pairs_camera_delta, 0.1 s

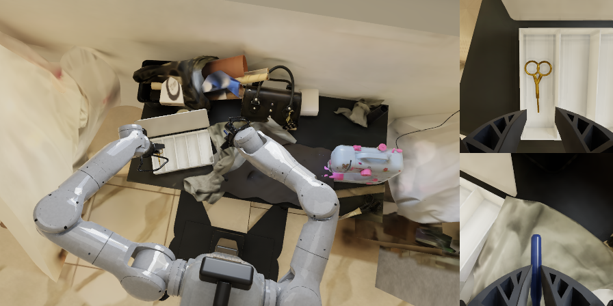R 0 -73 1189, -32 -18 93, 78 -61 14, 8. L -337 -1 1154, -2 15 99, 98 -18 5, 36. Camera 1248, 0 -24 -97

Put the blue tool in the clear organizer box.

R: position x=+1 y=-1 z=-1 rotation rx=+0.1 ry=+0.1 rz=+0.1 grip=-8 | L: position x=+1 y=-2 z=-4 rotation rx=+0.3 ry=+0.3 rz=-0.2 grip=-1
